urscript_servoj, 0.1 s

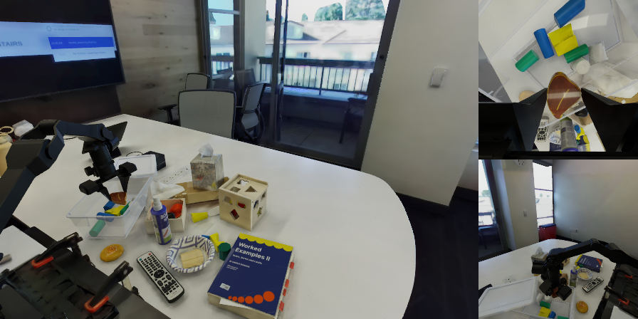R joints 31 156 133 -67 7 -52, 447 239 132, 6 -12 -99, 99 -12 7, 51. Camera -10 -533 640, 79 44 -43, 48 -87 -1
servoj([0.5365, 2.7261, 2.3187, -1.1777, 0.1295, -0.9060])
rq_move(104)

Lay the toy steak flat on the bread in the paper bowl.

servoj([0.4941, 2.5371, 2.2808, -1.3054, 0.1257, -0.8591])
rq_move(135)
